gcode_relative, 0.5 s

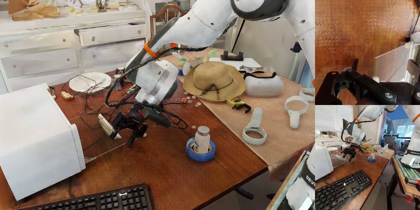R 617 195 38, 15 66 -74, 16 72 67, 88. Camera 4 642 694, 57 -61 -55, -73 -68 0

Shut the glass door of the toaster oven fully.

G91 G1 X1.7 Y6.7 Z0.3
